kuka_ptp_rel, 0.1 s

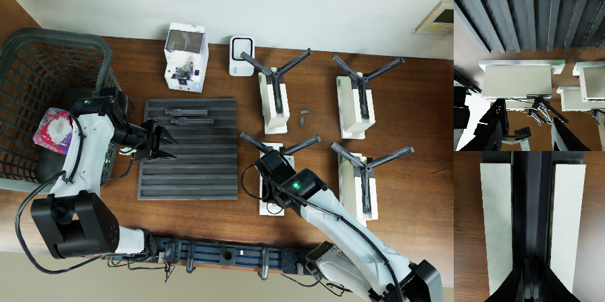R joints 39 74 51 -60 7 39, 191 -119 113, 17 -1 -98, 2 -100 2, 13. L joints 10 93 73 -80 44 -77, 267 179 185, 0 -71 -71, 100 1 -1, 35. Camera 51 20 897, 30 2 -95, 7 -100 1

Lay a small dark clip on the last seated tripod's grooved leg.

R: PTP_REL {A1 0.14, A2 -2.40, A3 -0.06, A4 -0.13, A5 -0.01, A6 0.10}
R: GRIP(13.1)
L: GRIP(35.6)
